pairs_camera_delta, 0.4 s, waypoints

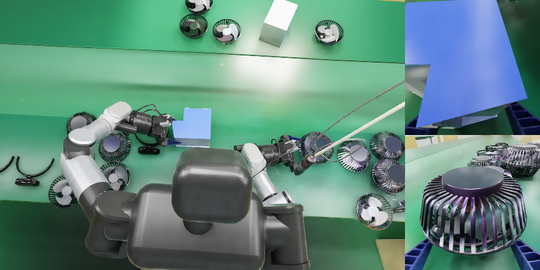R 447 70 1291, 95 -12 29, 21 92 -33, 100. L -99 -4 1285, 83 22 51, -5 94 -33, 78. Camera 1271, 0 -34 -94

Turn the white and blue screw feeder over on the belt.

R: position x=+13 y=-4 z=+0 rotation rx=+0.1 ry=+0.2 rz=+0.3 grip=-1 | L: position x=+0 y=+1 z=-1 rotation rx=-0.2 ry=+0.3 rz=-0.1 grip=-40
